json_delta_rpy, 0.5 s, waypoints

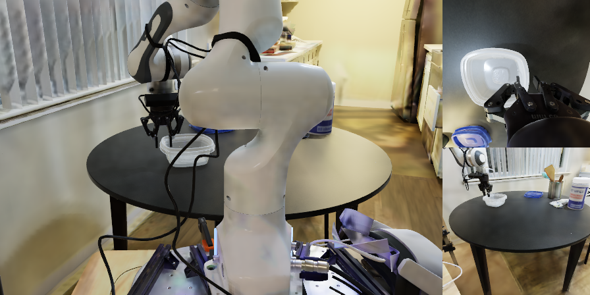R 604 240 71, 0 0 -100, -27 96 0, 41. Camera -682 66 475, 95 -1 -31, -1 -100 0

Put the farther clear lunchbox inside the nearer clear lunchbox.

{"arm": {"position": {"x": 1.9, "y": 1.3, "z": 88.8}, "rotation": {"roll": 0.1, "pitch": 0.0, "yaw": -0.3}, "grip": 1.00}}
